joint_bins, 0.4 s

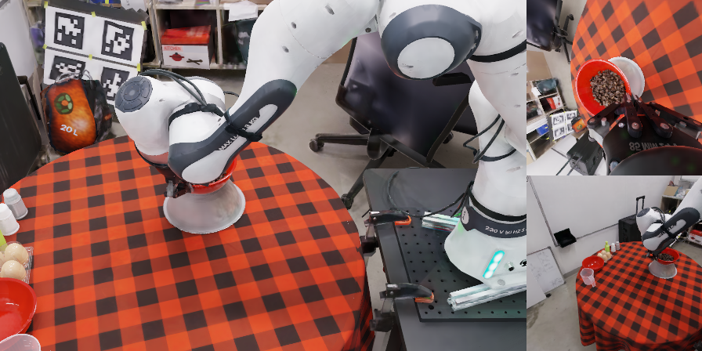R joints 20 36 -28 -104 -10 130 18, 609 -135 128, -14 -38 -91, 24 88 -41, 6. Camera 458 729 889, -1 -76 -65, -100 1 0

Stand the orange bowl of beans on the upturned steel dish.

130 123 128 129 126 122 130 124
